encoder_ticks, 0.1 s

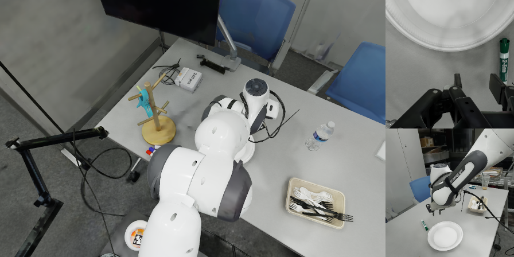R joints 11 42 -9 -94 3 152 37, 757 33 116, 28 -5 -96, 55 83 12, 42. Camera 120 -36 1068, 43 26 -87, 51 -86 0
2178,2526,1941,979,2081,3772,2475,42

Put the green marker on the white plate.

2219,2592,1926,1065,2038,3772,2478,42
